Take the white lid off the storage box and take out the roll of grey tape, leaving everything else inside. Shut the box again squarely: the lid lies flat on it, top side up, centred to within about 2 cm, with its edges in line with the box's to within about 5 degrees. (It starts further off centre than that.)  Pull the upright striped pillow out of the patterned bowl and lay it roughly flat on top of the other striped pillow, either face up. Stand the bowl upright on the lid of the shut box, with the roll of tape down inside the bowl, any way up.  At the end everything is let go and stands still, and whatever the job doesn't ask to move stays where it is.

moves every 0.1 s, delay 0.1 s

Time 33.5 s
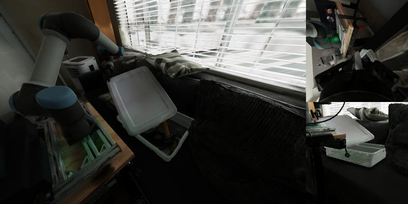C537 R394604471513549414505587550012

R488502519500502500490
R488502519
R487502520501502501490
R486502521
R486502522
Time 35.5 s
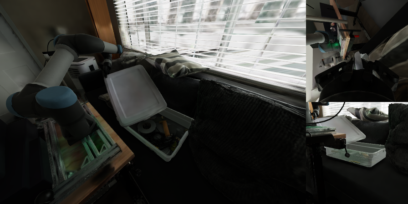C537 R379605494508548413501588548012

R492506509493491520490
R495506506492490523490
R497507504491489525490
R497506503493491520540
R498505502496494514540
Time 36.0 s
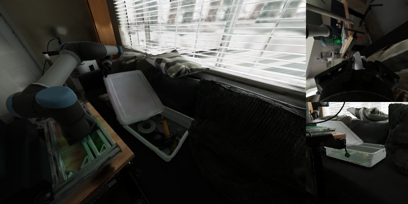C537 R377606496507543410479589541014

R498504501498496508540
R498503501499498504540
R499503500499499502539
R499503500499499501523
R499502499499500501508
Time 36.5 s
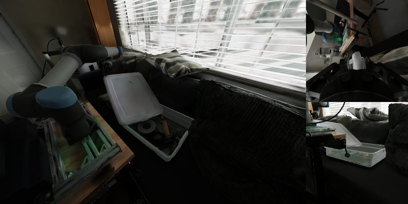C537 R377606497507542409469587538053

R499502499500500500506
hold
hold
hold
hold
